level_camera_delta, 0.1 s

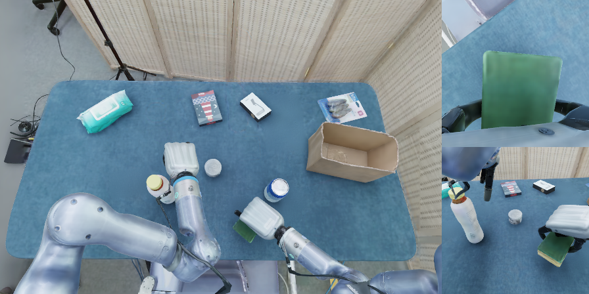R 101 763 54, -9 98 -15, -82 1 57, 57, tips -11 95 115, -24 144 132, -26 82 77, -42 82 68, -57 81 56. L -103 665 199, 0 100 1, -7 -1 100, 80, tips 9 81 127, 23 150 140, 34 78 102, 40 80 69, 56 80 59. Camera 854, 1 93 37, 100 -1 0

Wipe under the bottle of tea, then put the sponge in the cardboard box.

R500500500500500500455t500500500i500500500 L460475476499472500508i500500500
